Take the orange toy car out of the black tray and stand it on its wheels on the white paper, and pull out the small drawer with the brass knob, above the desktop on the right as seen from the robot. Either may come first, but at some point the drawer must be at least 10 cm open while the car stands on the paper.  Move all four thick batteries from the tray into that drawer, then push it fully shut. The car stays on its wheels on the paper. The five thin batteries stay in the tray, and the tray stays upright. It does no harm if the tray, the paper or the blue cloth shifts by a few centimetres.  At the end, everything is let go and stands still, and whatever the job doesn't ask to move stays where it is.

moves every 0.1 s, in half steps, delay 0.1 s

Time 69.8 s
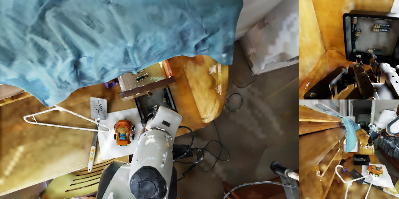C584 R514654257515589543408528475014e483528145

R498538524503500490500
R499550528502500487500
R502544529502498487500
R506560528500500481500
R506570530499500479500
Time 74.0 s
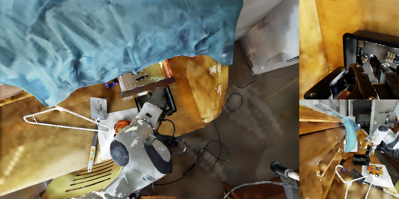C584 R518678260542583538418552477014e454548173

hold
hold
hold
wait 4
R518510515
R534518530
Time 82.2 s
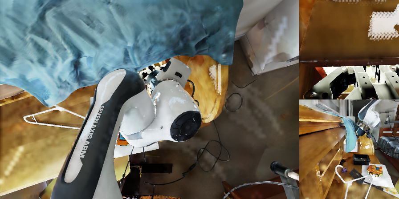C584 R502646297482580558404499471013e476540166

R495490504504496499490
R495488504503494497490
R494490502503494497490
R494490502503494497490
R494494500
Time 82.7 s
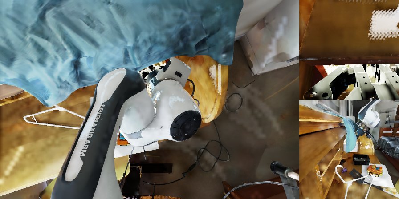C584 R502646297482579558404499471013e476540167

R495494498
R497496497
R499496496
R499496496
R499496496
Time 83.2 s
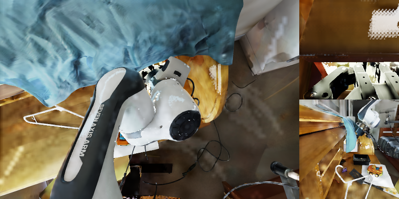C584 R502646298481579559405500469013e475540167

R499496496
R499498496
R499498496
R498500494
R498502494
R498502494
R498502494
R498502494
R499502496
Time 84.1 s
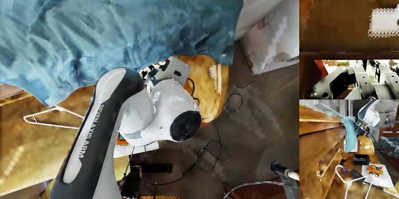C584 R502645297481579559405500469013e475540166

hold
hold
hold
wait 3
R500500500500500500514
R500500500500500500513
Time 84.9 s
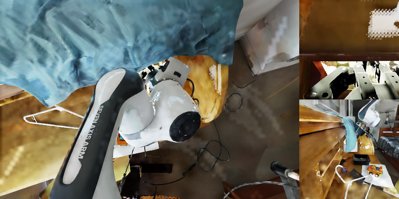C584 R502645297481579559405500469013e475540166

R500500500500500500513
R500500500500500500505
R505474485
R511450471
R517426452
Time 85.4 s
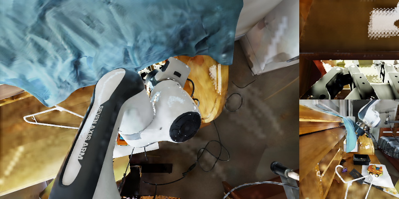C584 R502644297481579559405500469026e475539165

R521410435
R524426419487510500500
R523446409477520502500
R524476400468530501500
R524500400464536500500
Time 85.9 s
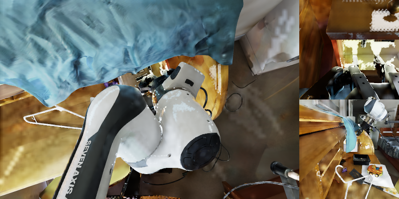C584 R508631287486581557404502474026e476532154

R526520401463540498500
R530532406463542498500
R531550415468536499500
R532562425472530499500
R532566435478524499500
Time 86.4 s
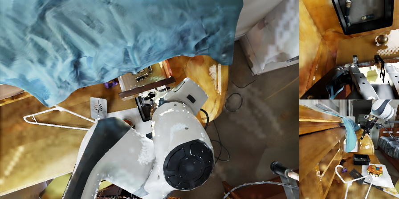C584 R513634271498591542400501495026e476528145

R529574445480522499500
R529582456484518497500
R530590464485518495500
R533598473487518494500
R533604480487518494500
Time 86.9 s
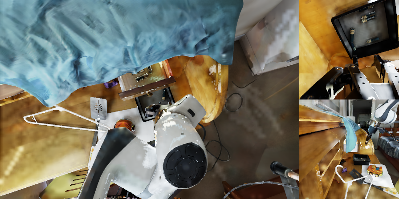C584 R516647260501595533400500504026e476529147

R535606485487518494500
R530606506487518494500
R524600525488518496500
R517588541490516497500
R515576552492514496500
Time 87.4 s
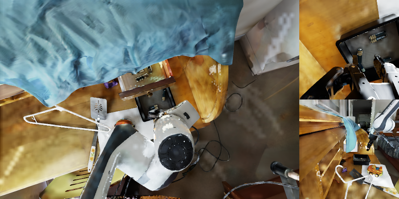C584 R518664256506597525401503512026e474533156

R513562555494512496500
R513552553497512497500
R513542548497510499500
R512536545497510499500
R512530540497508499500
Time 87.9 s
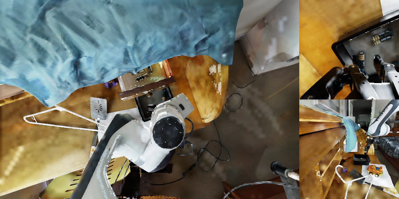C584 R518673261508597521401505515026e472539166

R511528536497508499500
R508528535498508501500
R508530533498508501500
R506526530498508501500
R508522527498508501500
